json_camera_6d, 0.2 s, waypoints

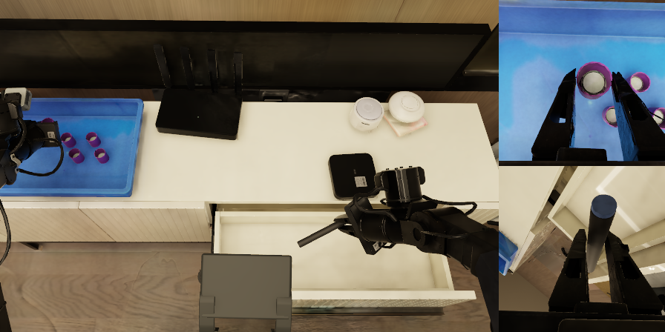R 189 119 784, -45 10 89, 46 88 13, 14. L -454 -93 858, -5 -41 91, 100 -3 4, 25. Camera 854, 2 -44 -90
{"right": {"position": [0.189, 0.119, 0.784], "rotation": [0.766, -0.469, 0.440, 0.462, 0.877, 0.130], "gripper": 0.014}, "left": {"position": [-0.454, -0.093, 0.858], "rotation": [-0.013, -0.913, -0.407, 0.999, -0.032, 0.041], "gripper": 0.025}}

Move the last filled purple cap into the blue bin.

{"right": {"position": [0.191, 0.128, 0.788], "rotation": [0.799, -0.376, 0.469, 0.398, 0.916, 0.057], "gripper": 0.000}, "left": {"position": [-0.482, -0.099, 0.863], "rotation": [-0.035, -0.908, -0.417, 0.997, -0.062, 0.053], "gripper": 0.019}}
